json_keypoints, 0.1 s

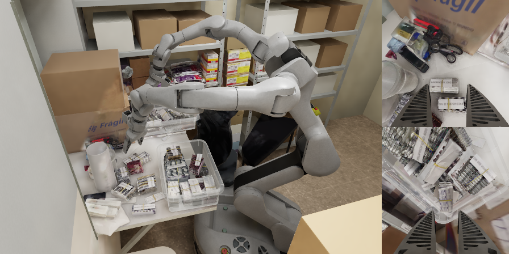R 671 -341 176, 34 -10 -94, 28 96 0, 55. L 666 21 91, 32 -22 -92, -56 -83 0, 85. Camera 219 1010 932, 11 -82 -56, -99 -14 0
{"right": {"points": [630.4, -329.4, 288.5, 660.8, -377.2, 176.3, 681.5, -305.3, 176.2]}, "left": {"points": [627.0, 47.9, 201.9, 636.2, -22.1, 91.6, 694.9, 64.7, 91.2]}}

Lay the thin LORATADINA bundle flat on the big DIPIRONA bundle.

{"right": {"points": [630.4, -329.3, 288.5, 660.7, -377.7, 176.4, 681.7, -305.0, 176.2]}, "left": {"points": [636.6, 48.4, 193.0, 644.8, -21.6, 82.4, 704.6, 65.8, 82.2]}}
